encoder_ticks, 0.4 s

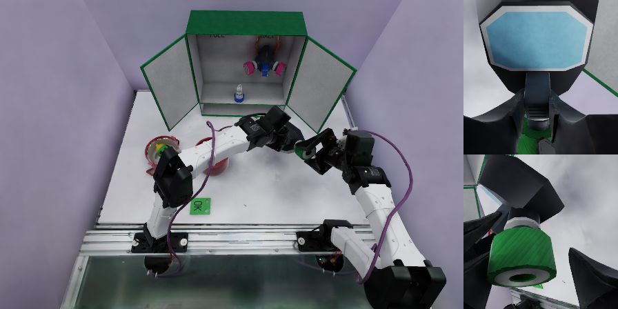R joints -2 51 42 -28 -22 55, 274 -223 189, 75 34 -57, -34 -53 -78, 81. L joints -55 119 110 -40 -11 -108, 332 -158 185, 52 -41 -75, 65 -38 66, 26. Camera -107 37 850, 49 0 -87, -1 -100 0
2021,2623,2526,1732,1796,2669,81,1427,3397,3294,1593,1921,823,26

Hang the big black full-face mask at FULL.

2026,2627,2548,1726,1803,2634,82,1427,3397,3294,1594,1921,822,0
